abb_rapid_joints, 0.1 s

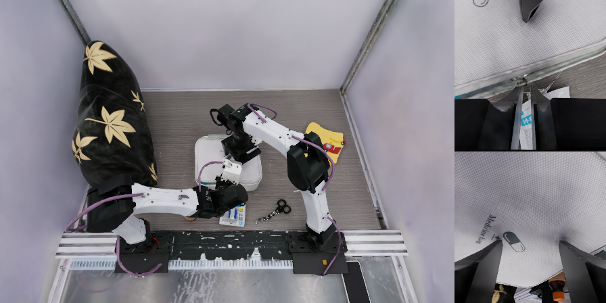R joints 41 119 103 -73 2 98, 291 -15 103, 4 -1 -100, -84 -54 -2, 70. L joints -75 89 47 -11 -43 -42, 182 -2 80, 77 -25 -59, -32 -95 -1, 11. Camera -178 -10 947, 51 2 -86, 0 -100 -2
T_ROB_R: MoveAbsJ [40.7,118.8,103.2,-73.4,2.2,98.4], vmax, fine, tool0;
T_ROB_R: g_MoveTo 70.2;
T_ROB_L: MoveAbsJ [-75.4,89.2,46.6,-11.2,-42.7,-41.7], vmax, fine, tool0;
T_ROB_L: g_MoveTo 10.8;

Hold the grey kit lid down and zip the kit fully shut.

T_ROB_R: MoveAbsJ [40.9,121.7,101.5,-70.5,5.9,99.1], vmax, fine, tool0;
T_ROB_L: MoveAbsJ [-75.1,90.2,47.0,-9.6,-45.0,-42.2], vmax, fine, tool0;
T_ROB_L: g_MoveTo 33.6;
